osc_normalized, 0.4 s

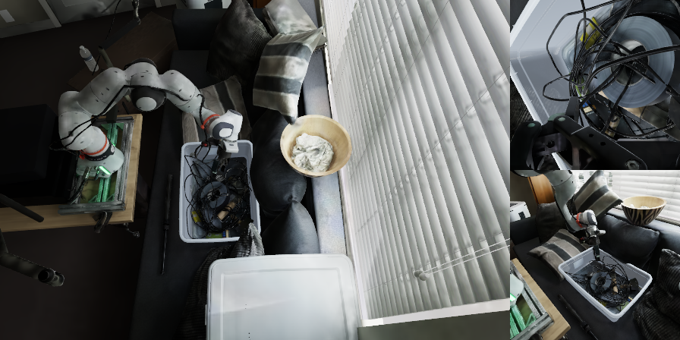R 509 -40 203, -32 -54 -78, 42 66 -63, 87. Camera 660 -790 1707, 2 45 -89, 100 -6 0

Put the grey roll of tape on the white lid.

[0.052, 0.138, -0.414, -0.224, -0.067, -0.168, -0.98]
